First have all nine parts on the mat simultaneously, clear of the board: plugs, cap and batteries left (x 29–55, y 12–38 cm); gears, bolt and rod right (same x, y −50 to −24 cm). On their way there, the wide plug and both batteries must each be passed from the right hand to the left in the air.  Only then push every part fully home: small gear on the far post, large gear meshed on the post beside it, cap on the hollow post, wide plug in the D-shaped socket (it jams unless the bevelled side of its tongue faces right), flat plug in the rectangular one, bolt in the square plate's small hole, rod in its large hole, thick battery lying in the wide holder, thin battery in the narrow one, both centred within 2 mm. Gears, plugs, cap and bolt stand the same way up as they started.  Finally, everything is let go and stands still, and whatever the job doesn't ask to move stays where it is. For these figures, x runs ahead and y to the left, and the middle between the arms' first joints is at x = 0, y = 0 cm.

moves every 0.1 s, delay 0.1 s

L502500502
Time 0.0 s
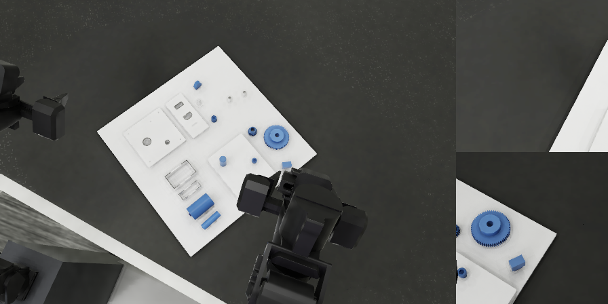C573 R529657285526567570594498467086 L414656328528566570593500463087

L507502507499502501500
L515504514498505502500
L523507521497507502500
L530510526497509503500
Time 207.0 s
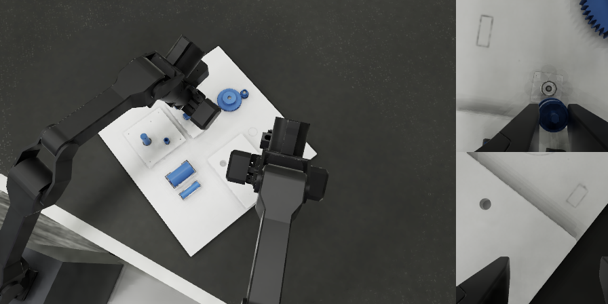C573 R521696299507594532598500478039 L476711348526593526573499432010

L505500505
L504501504
L502502502
hold
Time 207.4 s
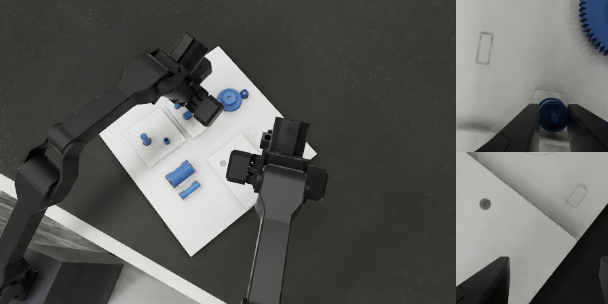C573 R521696299507594532598500478039 L478712349526593526573499432010

L500503500
L500504500
L500505500
L500505500
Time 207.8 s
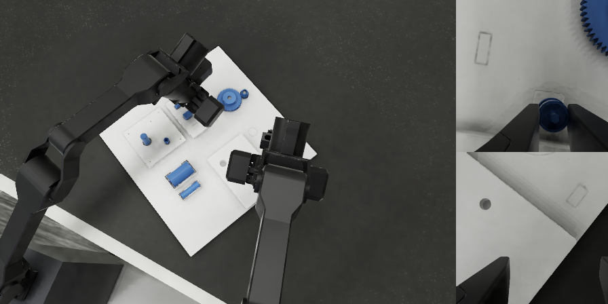C573 R521696299507594532598500478039 L478713349526593526573499432010

L500504501
L500503501
L499504500
L500504499
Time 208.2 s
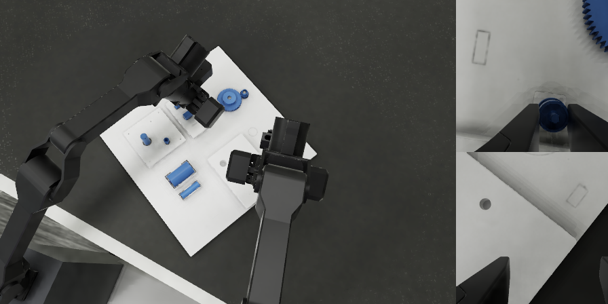C573 R521696299507594532598500478039 L478714349526593526573499432010

L501504500
L500504501
L500505500
L500504500
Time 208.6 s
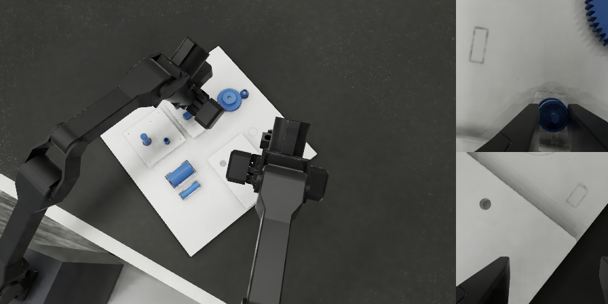C573 R521696299507594532598500478039 L478716349526593526573499432010

L500503500
L500502500
L499502500
L500502500
L500502500
hold
L500500500500500500516
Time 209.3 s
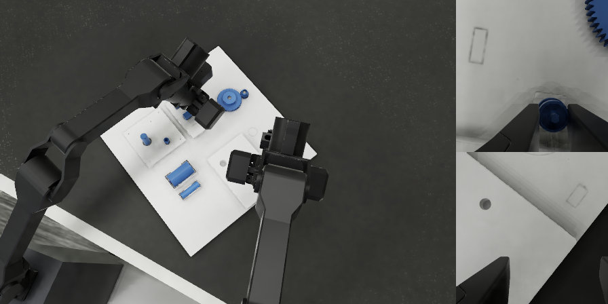C573 R521696299507594532598500478039 L478716349526593526573499432010

L500499500500500500516
L500497500500500500510
L500493500
L500491500
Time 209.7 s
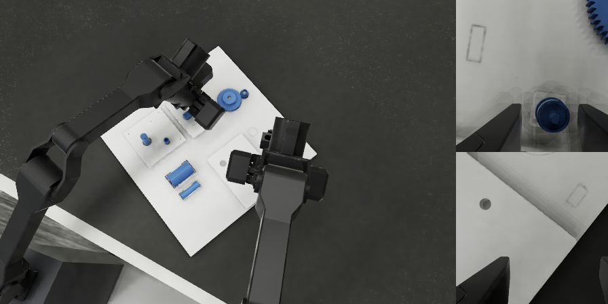C573 R521696299507594532598500478039 L478717349526593526573499432024

L500490501
L500489500
L500489500
L500488500501500499516
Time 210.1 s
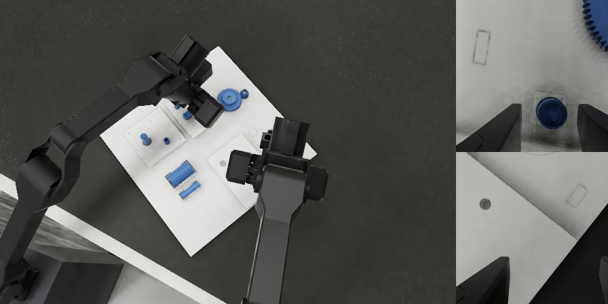C573 R521696299507594532598500478039 L478714349526593526573499432024

L500487500502500498516
L500492500502500499506
L500495501
L500497500
